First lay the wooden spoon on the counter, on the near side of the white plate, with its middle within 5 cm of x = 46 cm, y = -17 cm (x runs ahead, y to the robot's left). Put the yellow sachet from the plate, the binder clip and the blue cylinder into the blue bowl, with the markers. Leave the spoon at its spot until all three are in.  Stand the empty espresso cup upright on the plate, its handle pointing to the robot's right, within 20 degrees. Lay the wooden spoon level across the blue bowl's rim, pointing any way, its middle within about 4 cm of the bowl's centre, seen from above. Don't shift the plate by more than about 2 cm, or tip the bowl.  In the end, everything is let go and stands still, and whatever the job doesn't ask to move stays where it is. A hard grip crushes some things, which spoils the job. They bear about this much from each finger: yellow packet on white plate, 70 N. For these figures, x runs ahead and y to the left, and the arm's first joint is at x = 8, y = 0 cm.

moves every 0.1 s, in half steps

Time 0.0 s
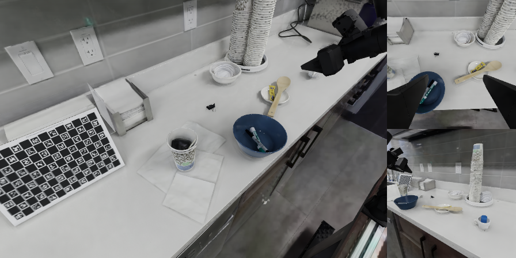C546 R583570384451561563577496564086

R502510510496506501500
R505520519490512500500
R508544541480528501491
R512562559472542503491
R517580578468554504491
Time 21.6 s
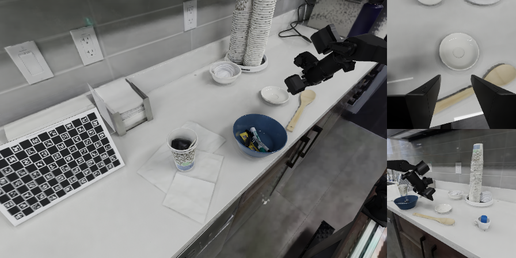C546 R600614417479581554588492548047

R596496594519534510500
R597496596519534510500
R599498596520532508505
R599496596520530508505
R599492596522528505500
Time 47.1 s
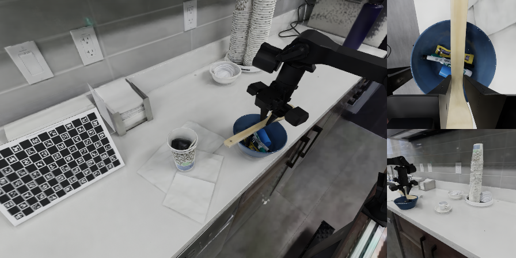C546 R555615368477597492441493581015

R495500495
hold
hold
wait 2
R502514501
R505528503
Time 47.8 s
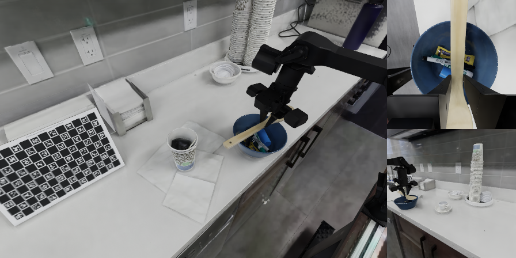C546 R555617368477597492442493581015

R502534501
R500530502
R500514500500500500532
R500504500500500500532
R500498498500500500528
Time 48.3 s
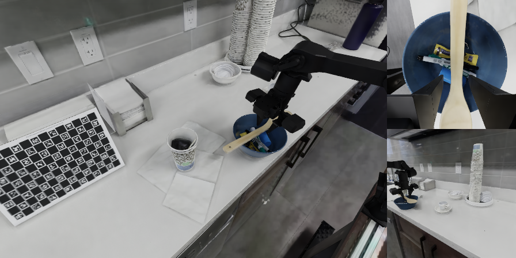C546 R555622368477597492442493581044

R500500500500500500507
hold
hold
hold
R500484500
R500466500
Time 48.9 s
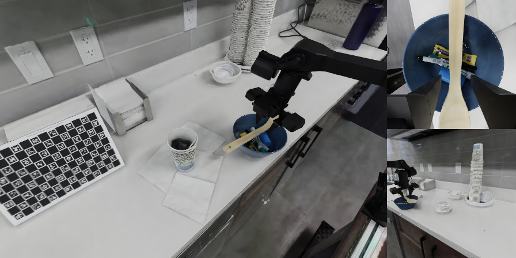C546 R555620368476597492442492581046

R507432494506500509500
R514410490511500514500
R514422490511500514500
R512448491509500510500
R505478497503500505500
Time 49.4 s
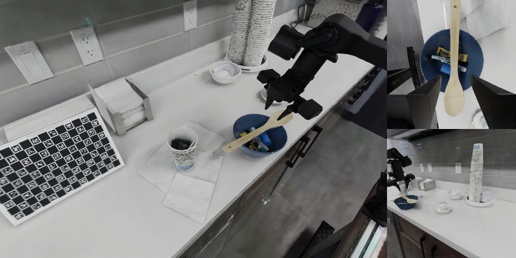C546 R557603366468595499443481580046

R502492500
hold
hold
hold
hold
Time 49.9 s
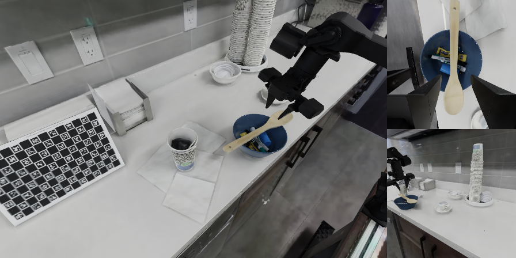C546 R558602366467594499443481580046

hold
hold
hold
hold
hold
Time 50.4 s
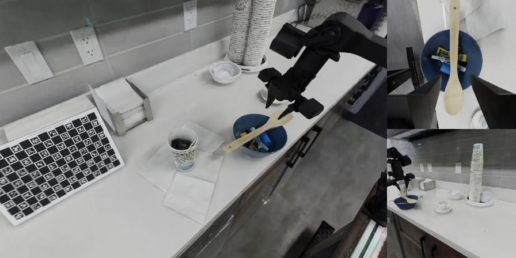C546 R558603366467594499443481580046

hold
hold
hold
hold
hold
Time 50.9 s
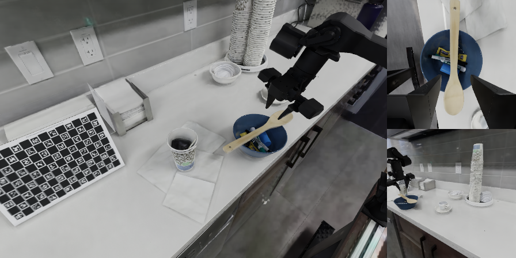C546 R558603366467595499443481580046

done
